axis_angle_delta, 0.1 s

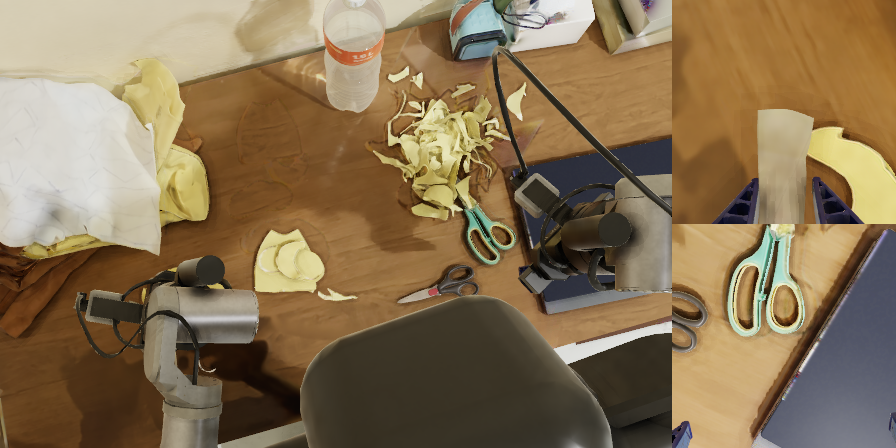R 191 -320 143, 19 9 -98, 42 -91 0, 102. L 298 265 57, 23 43 -87, 89 -46 0, 29. Camera 141 19 1183, 17 -6 -98, -33 -94 0

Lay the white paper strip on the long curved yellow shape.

right position: 0.0 0.0 0.0; rotation: 0.39 -0.53 0.75 0.1; gripper: 10.3
left position: 3.3 -3.4 -0.9; rotation: -0.08 0.04 -1.00 2.2; gripper: 0.0
